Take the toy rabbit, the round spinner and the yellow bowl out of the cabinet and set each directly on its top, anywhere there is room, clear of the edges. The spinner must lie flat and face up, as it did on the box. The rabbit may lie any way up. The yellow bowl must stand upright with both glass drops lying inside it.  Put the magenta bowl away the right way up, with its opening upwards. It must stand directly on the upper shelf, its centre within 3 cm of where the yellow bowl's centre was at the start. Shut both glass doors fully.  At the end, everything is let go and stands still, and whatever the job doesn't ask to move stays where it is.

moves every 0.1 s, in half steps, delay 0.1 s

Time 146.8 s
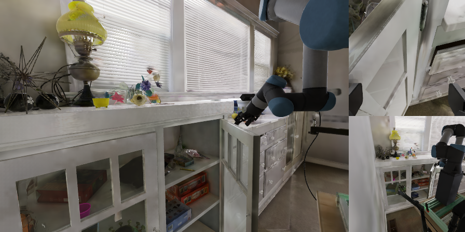C506 R588543479471575560590500544085

R465508495509508504500
R467506496509510504500
R466506498509510504500
R464506497507508503500
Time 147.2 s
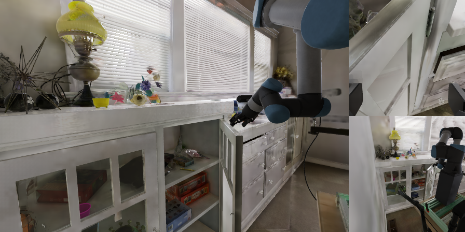C506 R582543478473570566592499539085

R466506498507508503500
R467506501509508504500
R468506503509508504500
R467506505509508504500
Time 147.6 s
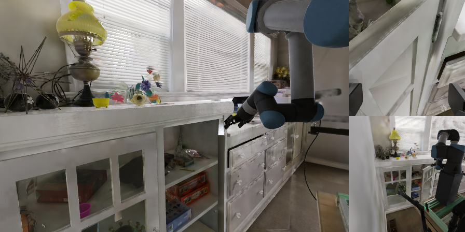C506 R576544478474566571594500535085

R465504504509508504500
R464504506511510505500
R464504506512510503500
R470506504508508501500
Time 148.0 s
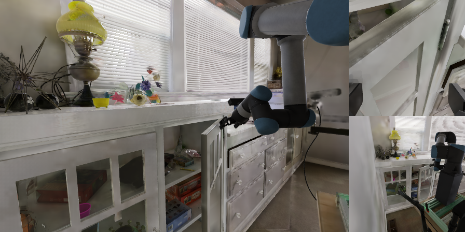C506 R570545480477560576596500529085

R471506507508506501500
R472506509507508503500
R470504513509508504500
R471504511508508501500
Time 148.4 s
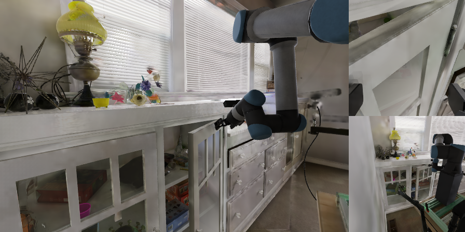C506 R566545481480556580597500524085

R473504512508506501500
R474504510508508501500
R476504509505506502500
R480504506505506502500
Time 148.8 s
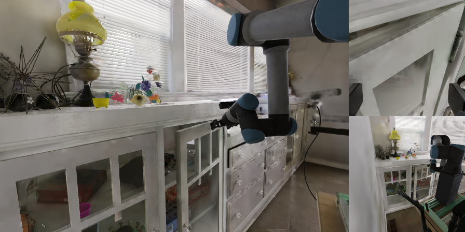C506 R561546483483552584598500520085

R482504505504504502500
R488502503
R487502505503502499500
R489502506502504501500
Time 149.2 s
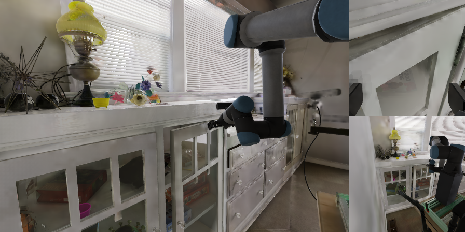C506 R559546484484550585598500518085

R488502508
R489502506502504501500
R489502506
R489502504
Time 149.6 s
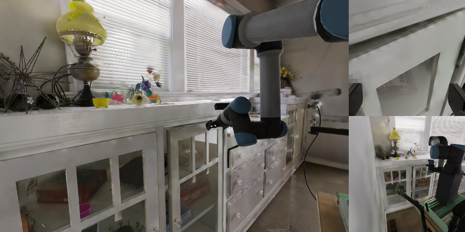C506 R557546486486548586599500516085

R492502503
R494502504502502501500
R494502504
R494502504
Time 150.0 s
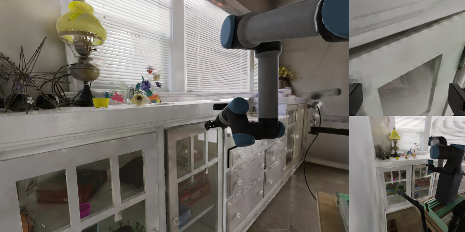C506 R556546486487547587599500515085

R495502502
R495502502
R495502502
R494502504
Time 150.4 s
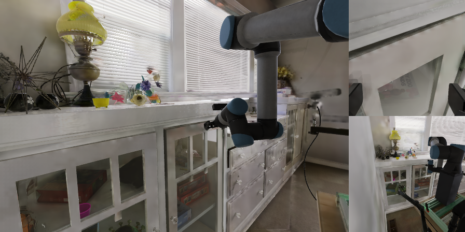C506 R555546487487547587599500515085

R494502504
R494502504500502500500
R495502502
R494502504
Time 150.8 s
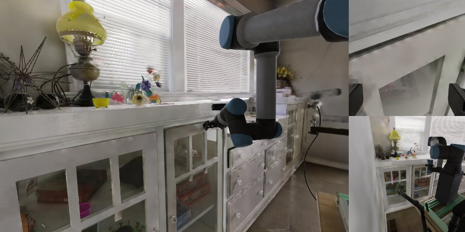C506 R554547488487547587599500514085

R494502504
R492502503
R496500500
hold
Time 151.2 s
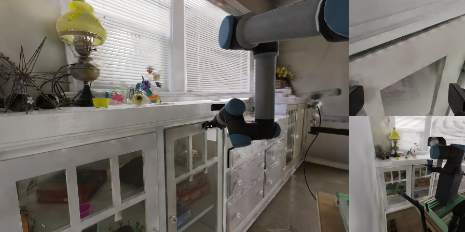C506 R554547488488547587599500514085

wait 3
R521476472
R548450442500496500500
R550436424496480498500
R534438430495466496500
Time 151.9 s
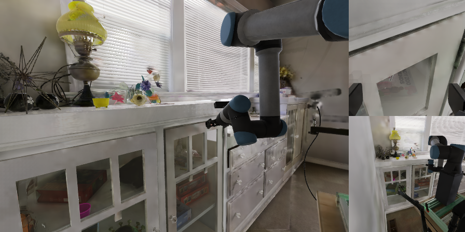C506 R560541480485548586598500518085

R518444436495458496500
R518442436495458496500
R520444437495458496500
R521442435495458496500
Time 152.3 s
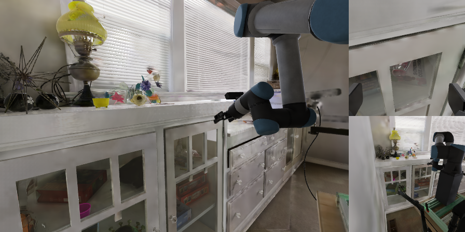C506 R562532467464552577590499543085

R521444435495458496500
R519444434494458495500
R519444434494458493500
R521446435496458494500
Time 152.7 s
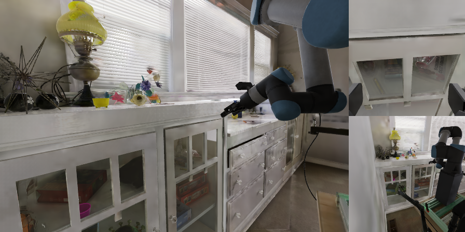C506 R565523455447557563576499565085

R521446433495458496500
R521446433495458496500
R520444432495458496500
R521444435496458494500
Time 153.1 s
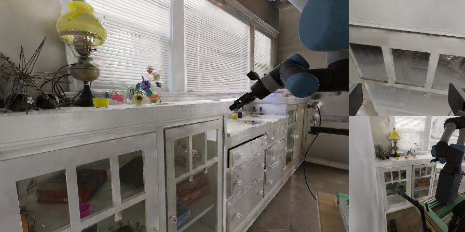C506 R569514443434560544556500583085

R514462458497474497500
R507480484501488498500
hold
hold
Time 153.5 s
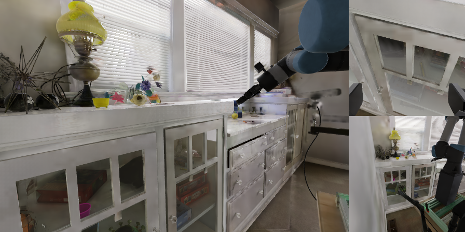C506 R570509438430561536545500589085

hold
hold
hold
hold
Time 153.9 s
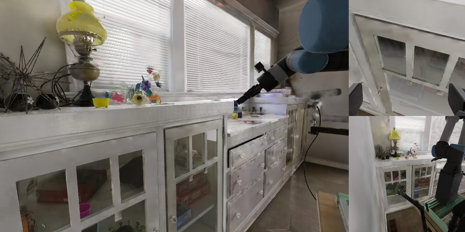C506 R570509438430561536545500589085

hold
hold
hold
hold
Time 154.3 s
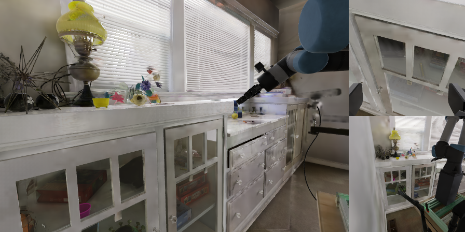C506 R570509438430561536545500589085

hold
hold
hold
hold
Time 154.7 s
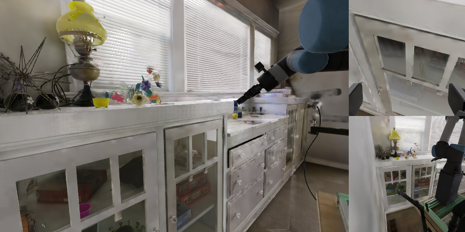C506 R570509438430561536545500589085

done
